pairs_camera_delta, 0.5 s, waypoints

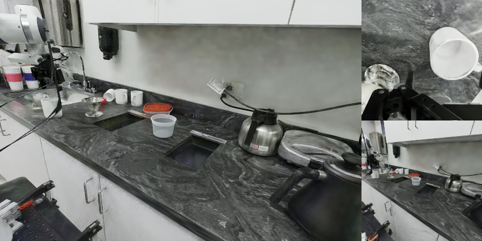R -624 -148 872, -6 87 48, -97 -16 16, 88. Camera 369, 8 -93 -36

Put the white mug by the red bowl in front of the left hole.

position x=+12 y=+23 z=+2 grip=-44
